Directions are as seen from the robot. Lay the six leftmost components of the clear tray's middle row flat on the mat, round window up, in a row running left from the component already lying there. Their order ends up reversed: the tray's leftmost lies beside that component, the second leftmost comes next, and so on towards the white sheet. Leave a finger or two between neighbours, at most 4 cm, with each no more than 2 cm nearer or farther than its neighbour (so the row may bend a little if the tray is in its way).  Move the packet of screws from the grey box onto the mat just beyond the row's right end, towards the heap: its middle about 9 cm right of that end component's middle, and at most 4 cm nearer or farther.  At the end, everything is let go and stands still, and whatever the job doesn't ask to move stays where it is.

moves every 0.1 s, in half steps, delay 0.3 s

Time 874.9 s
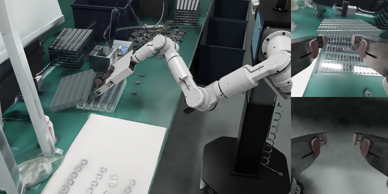C536 R576900771427567515519499598101e710772723 L437773640430571512513497599102e556731565 E500528

hold
hold
hold
hold
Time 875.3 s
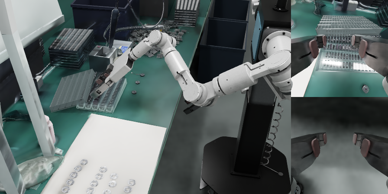C536 R576900771427567515519499598101e710772723 L437773640433573511513497599102e554727566 E500528

hold
L498504500
L496506501
L498506500
L498506500
L498506500
Le494492491
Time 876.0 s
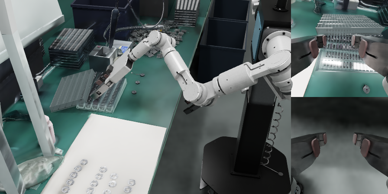C536 R576900771427567515519499598101e710772723 L437773640433573511513497599102e554727566 E500528

L498502500e494492489
L498504498
L500504498
L500504500
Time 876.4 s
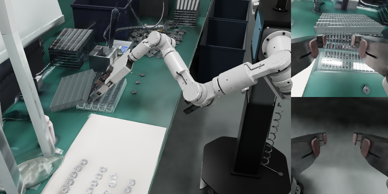C536 R576900771427567515519499598101e710772723 L437775641433573512514497599102e553726565 E500528

L500504500
L500504500
L500506500
hold
